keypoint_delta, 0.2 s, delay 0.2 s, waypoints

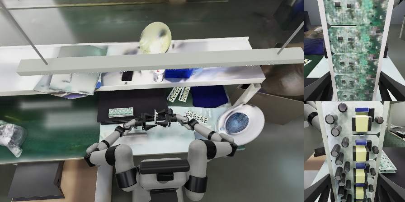R 27 1119 504, -100 1 -6, -6 0 100, 63. L 13 1158 504, 100 1 7, 7 1 -100, 63. Camera 1323, 0 87 50, 100 0 0

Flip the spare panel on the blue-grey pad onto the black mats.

R500500502501500488499500512 L500500499499499506499499496
